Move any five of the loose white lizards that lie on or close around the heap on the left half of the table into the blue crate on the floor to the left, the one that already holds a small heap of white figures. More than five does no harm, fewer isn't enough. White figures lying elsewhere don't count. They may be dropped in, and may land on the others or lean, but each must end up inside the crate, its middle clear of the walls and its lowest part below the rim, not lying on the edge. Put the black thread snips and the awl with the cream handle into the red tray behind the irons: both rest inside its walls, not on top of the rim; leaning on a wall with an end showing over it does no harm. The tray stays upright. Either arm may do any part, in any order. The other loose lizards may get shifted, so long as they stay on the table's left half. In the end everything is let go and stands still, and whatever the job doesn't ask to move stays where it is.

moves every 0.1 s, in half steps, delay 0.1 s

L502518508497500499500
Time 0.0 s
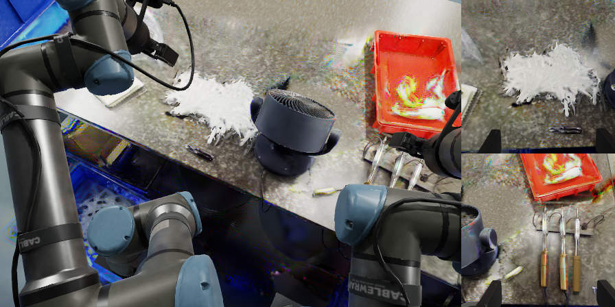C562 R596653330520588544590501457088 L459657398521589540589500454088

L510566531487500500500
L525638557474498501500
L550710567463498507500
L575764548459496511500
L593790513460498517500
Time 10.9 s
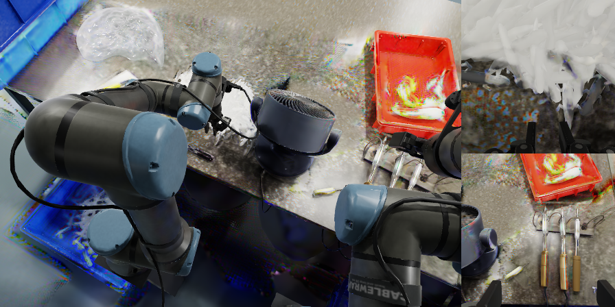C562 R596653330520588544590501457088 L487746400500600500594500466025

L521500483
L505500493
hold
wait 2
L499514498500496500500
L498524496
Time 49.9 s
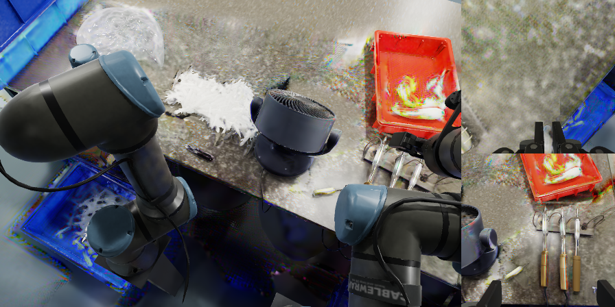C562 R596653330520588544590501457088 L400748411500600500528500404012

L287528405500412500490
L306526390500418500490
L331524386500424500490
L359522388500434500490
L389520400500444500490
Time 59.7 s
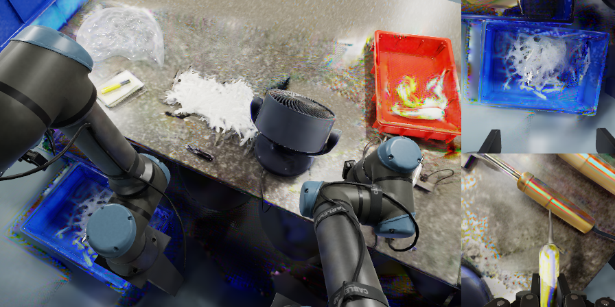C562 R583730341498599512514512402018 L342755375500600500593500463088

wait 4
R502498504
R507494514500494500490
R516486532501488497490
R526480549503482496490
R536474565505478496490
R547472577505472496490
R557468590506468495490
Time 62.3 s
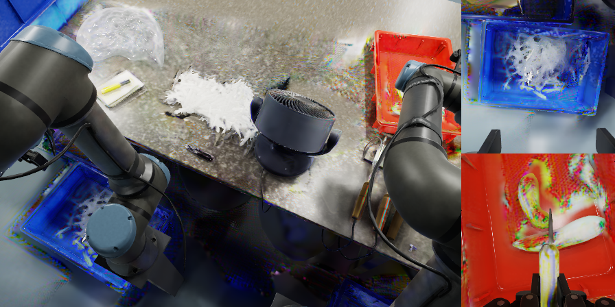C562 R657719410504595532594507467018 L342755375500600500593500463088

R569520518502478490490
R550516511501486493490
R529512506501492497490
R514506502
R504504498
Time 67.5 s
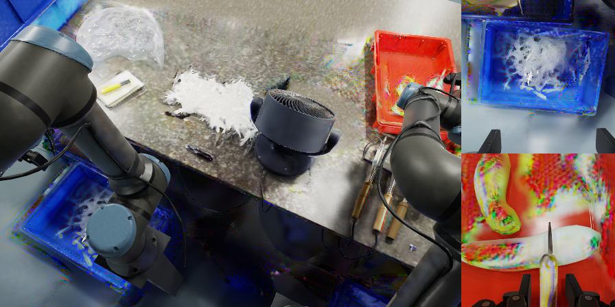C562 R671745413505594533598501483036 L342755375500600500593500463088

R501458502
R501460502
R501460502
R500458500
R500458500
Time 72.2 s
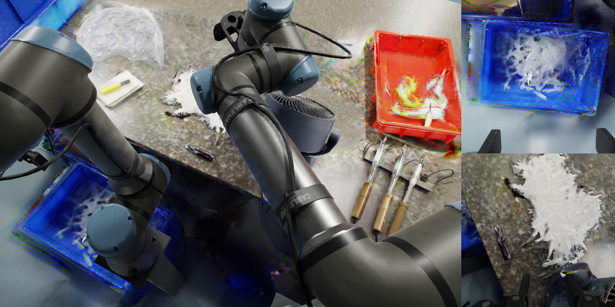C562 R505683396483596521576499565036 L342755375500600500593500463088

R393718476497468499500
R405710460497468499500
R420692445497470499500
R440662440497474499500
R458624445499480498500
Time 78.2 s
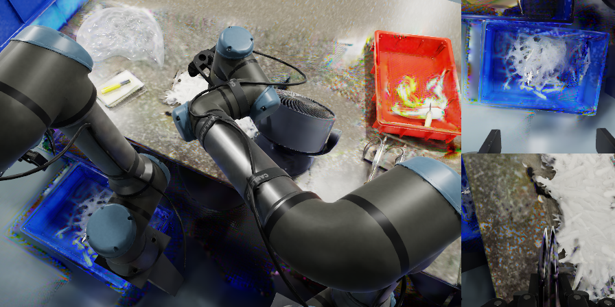C562 R493705398482597517568500573021 L342755375500600500593500463088

R607308482500528500490
R597336471500524500490
R576374468500518500490
R549420476500512500490
R521464488
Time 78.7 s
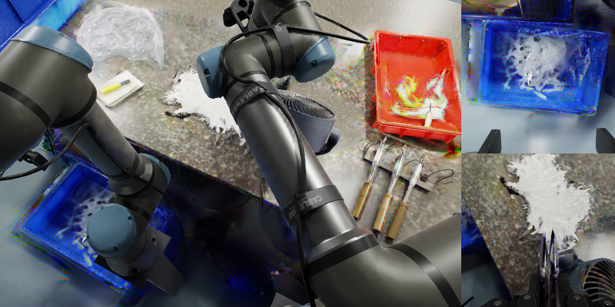C562 R514667394486597520581499559021 L342755375500600500593500463088

R507490497
hold
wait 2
R508500512
R528504544500508500490
R563512594501516502490
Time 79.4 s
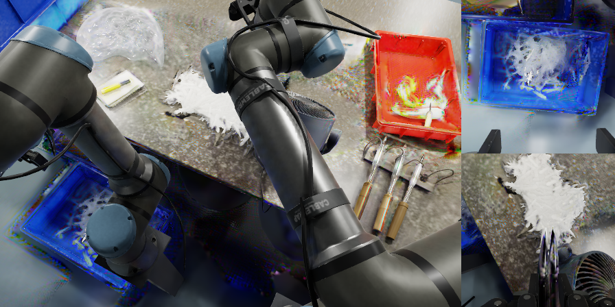C562 R517664394486597521582499558021 L342755375500600500593500463088

R606526640501526502490
R654540674501532502490
R704562690500538500490
R646550627500526500490
R679564622500528500490
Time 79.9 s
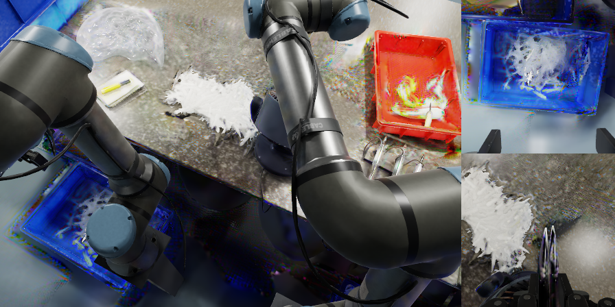C562 R542670423490597524591500541021 L342755375500600500593500463088

R731588623500532500490
R711578609500530500490
R726596581500530500490
R766618562501532502490
R742606554501528502490
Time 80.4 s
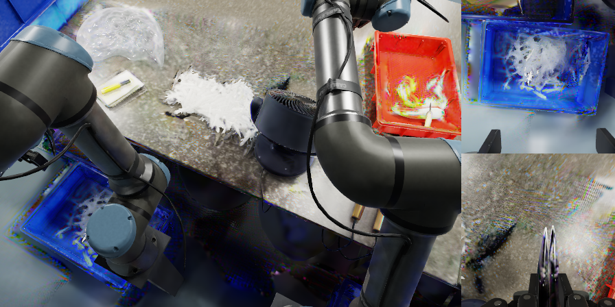C562 R592688449496596526599500517021 L342755375500600500593500463088

R735612521500526500490
R750624497500530500490
R726612495500526500490
R693602475501522502490
R676598464500520500490
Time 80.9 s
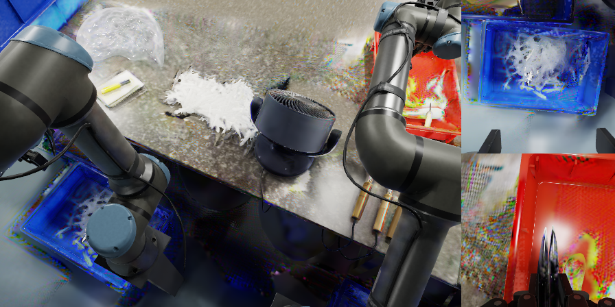C562 R647713453501596527600500494021 L342755375500600500593500463088

R703614450500524500490
R624576462500514500490
R553538481500506500490
R513514494
R500508500
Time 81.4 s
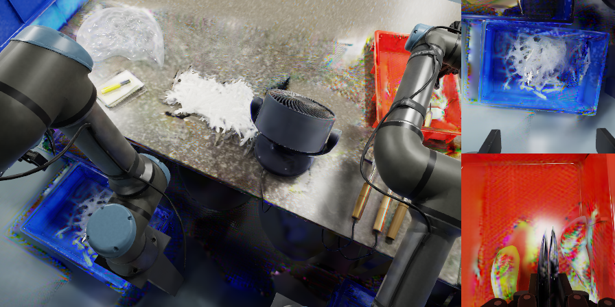C562 R676729446505596527599500483021 L342755375500600500593500463088

hold
hold
R500506500
R500506500
hold
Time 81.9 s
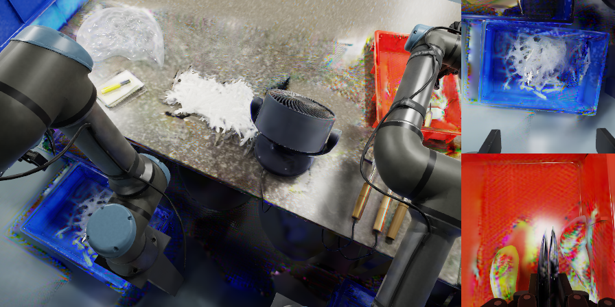C562 R676729446505596527598500483021 L342755375500600500593500463088

hold
hold
R500512500
R498524501
R498534501502500499490
R499534503
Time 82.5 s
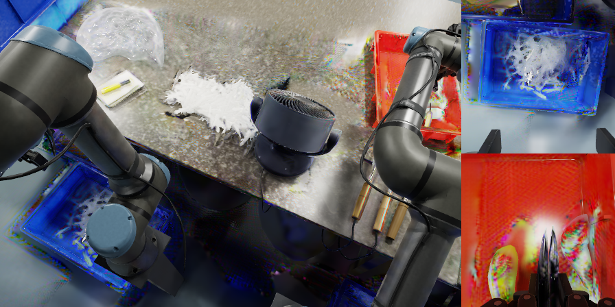C562 R676732446505596527598500483021 L342755375500600500593500463088

R501530502
R502522504504500500490
R500526500
R500526500
R503518501
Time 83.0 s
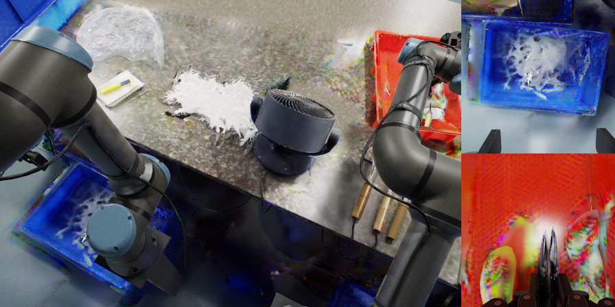C562 R675740446505596528599500483021 L342755375500600500593500463088

R501526502
R500534500
R501534502502500499490
R501534502
R500526500
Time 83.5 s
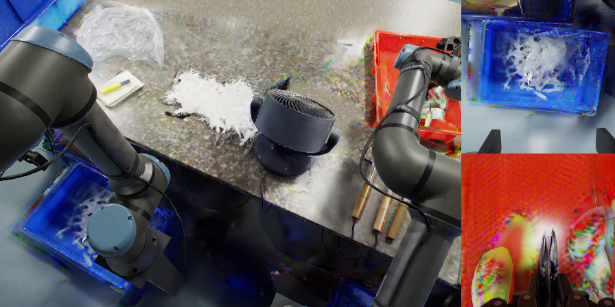C562 R676746446505595529599500483021 L342755375500600500593500463088

R500518500
R500512500
R501510502
R500510500
R500512500
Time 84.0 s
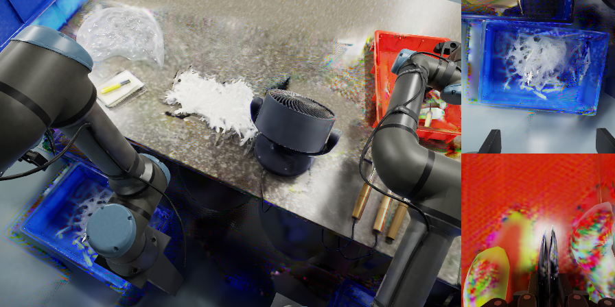C562 R676750446505595530599500483021 L342755375500600500593500463088

R500512500
R501506502502500499514
R500502500502500499513
R500500500502500499513
R501490502500500500505
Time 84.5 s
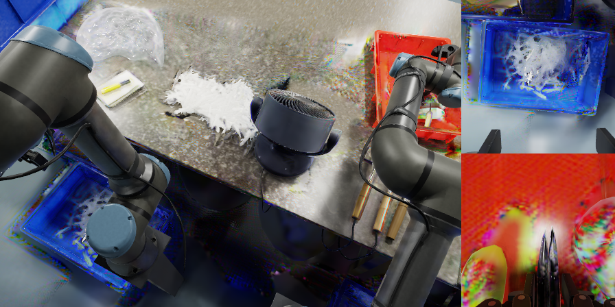C562 R676753446505595530599500483032 L342755375500600500593500463088

R501490502
R501492502
hold
hold
hold
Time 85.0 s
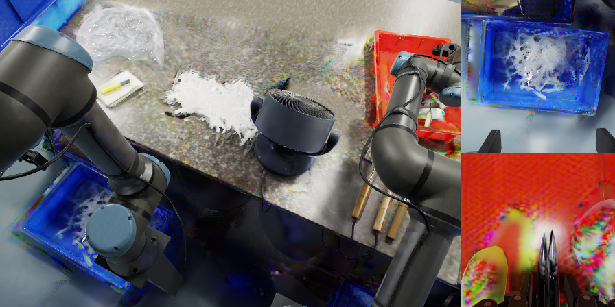C562 R676751446505595530599500483034 L342755375500600500593500463088

hold
hold
R499490498
R499478498
R500466500
R501458502
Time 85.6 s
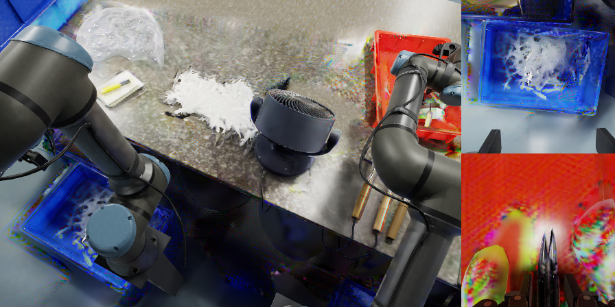C562 R676750446505595529599500483034 L342755375500600500593500463088

R501458502
R500460500
R501458502
R500464500
R501464502502500499526
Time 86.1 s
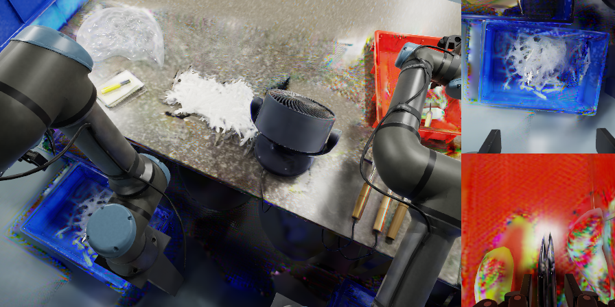C562 R676742446505595529599500483034 L342755375500600500593500463088

R500462500502500499526
R501460502502500499525
R500458500500500500511
R501460502
R500458500
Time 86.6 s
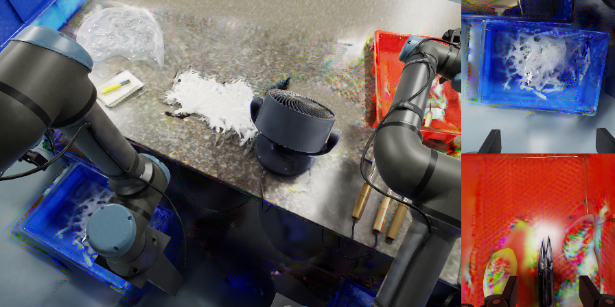C562 R676735446505595530599500483060 L342755375500600500593500463088

R500460500
R500472500
R501480502
R500492500
hold
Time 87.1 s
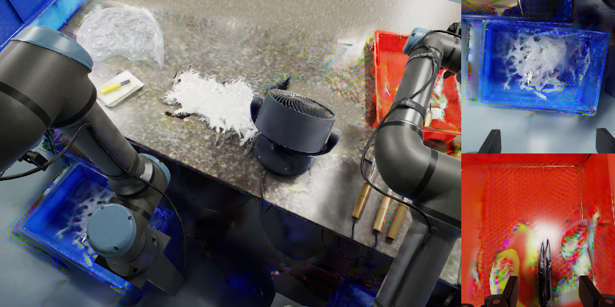C562 R676730446505595530599500483060 L342755375500600500593500463088

hold
R501494502
R501494502
R500496500
hold
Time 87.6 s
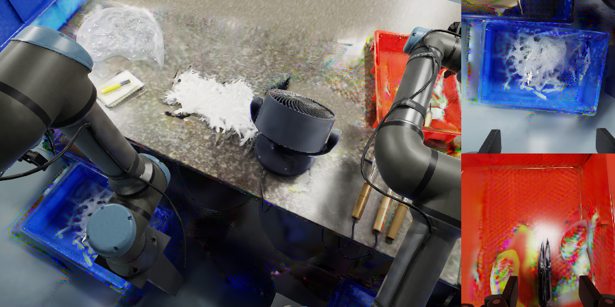C562 R676729447505595530599500483060 L342755375500600500593500463088

hold
hold
hold
hold
hold
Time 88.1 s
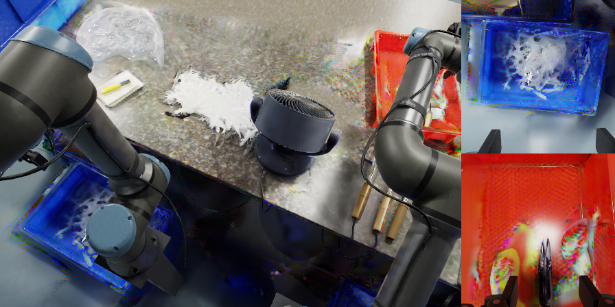C562 R676730446505595530599500483060 L342755375500600500593500463088

hold
hold
hold
hold
hold
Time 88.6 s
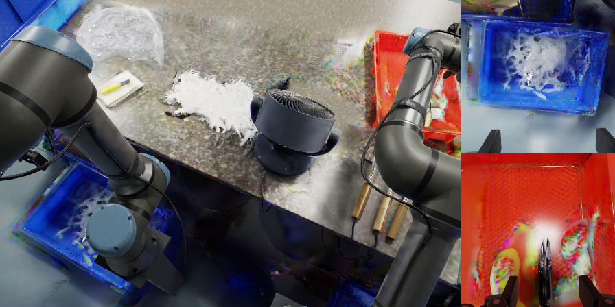C562 R676730446505595530599500483060 L342755375500600500593500463088

hold
hold
hold
hold
hold
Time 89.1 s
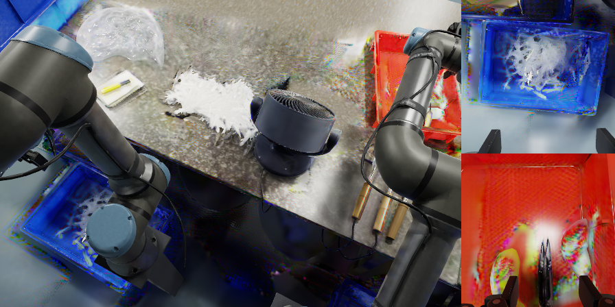C562 R676729446505595530599500483060 L342755375500600500593500463088

done
